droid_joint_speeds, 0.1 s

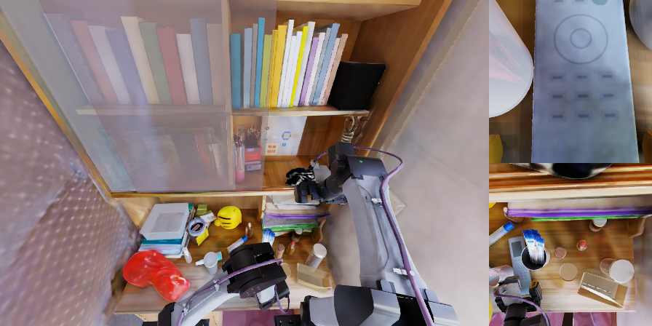R joints -13 78 97 -82 -7 -10, 280 -255 483, 47 2 -88, -1 -100 -2, 93. L joints -71 143 55 6 -38 -77, 199 -67 13, 62 9 -78, 14 -99 0, 76. Camera -95 13 896, 82 -5 -57, -4 -100 2

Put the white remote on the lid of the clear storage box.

[0.00, 0.00, 0.00, 0.00, 0.00, 0.00, 0.00, 0.00, 0.00, 0.00, 0.00, 0.00, 0.00, 0.22]
